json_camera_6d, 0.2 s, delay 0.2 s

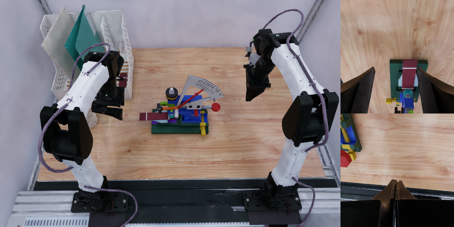R 292 -63 912, -13 46 88, 99 8 11, 0. L -191 -12 912, -16 54 83, -2 -84 54, 56. Camera 920, -1 -53 -85
{"right": {"position": [0.292, -0.063, 0.912], "rotation": [0.021, -0.887, 0.461, 0.991, 0.079, 0.107], "gripper": 0.000}, "left": {"position": [-0.191, -0.012, 0.912], "rotation": [-0.986, -0.074, -0.147, -0.018, -0.840, 0.542], "gripper": 0.056}}

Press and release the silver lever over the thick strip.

{"right": {"position": [0.293, -0.064, 0.913], "rotation": [0.018, -0.891, 0.454, 0.992, 0.074, 0.105], "gripper": 0.000}, "left": {"position": [-0.191, -0.013, 0.905], "rotation": [-0.986, -0.080, -0.145, -0.007, -0.853, 0.522], "gripper": 0.056}}
